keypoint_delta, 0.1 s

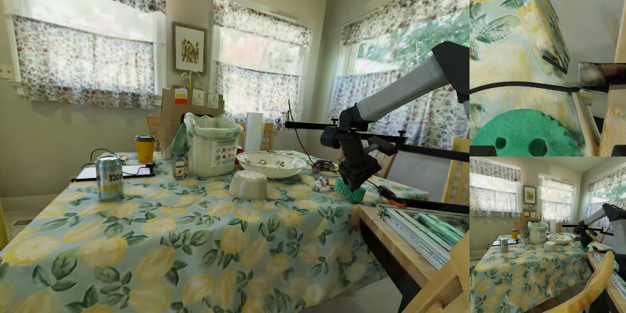R 416 229 639, 55 81 23, 9 22 -97, 26. Camera 276, 1 22 98, 100 -7 0

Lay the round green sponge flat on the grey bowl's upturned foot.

R496488491494504505492508497
